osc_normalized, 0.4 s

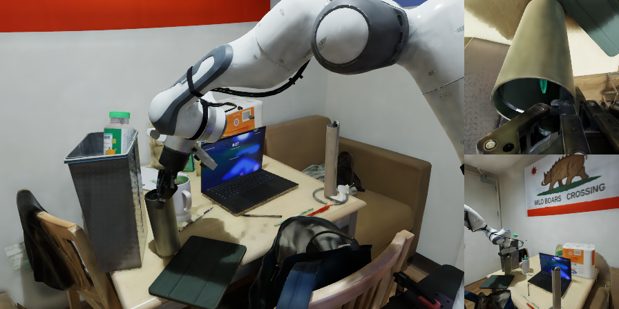R 665 315 188, 7 40 -91, -99 17 -1, 8. Camera -93 531 621, 80 -48 -36, -53 -85 -4

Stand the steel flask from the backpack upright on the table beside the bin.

[0.024, 0.014, 0.058, 0.074, -0.109, 0.008, 1.00]
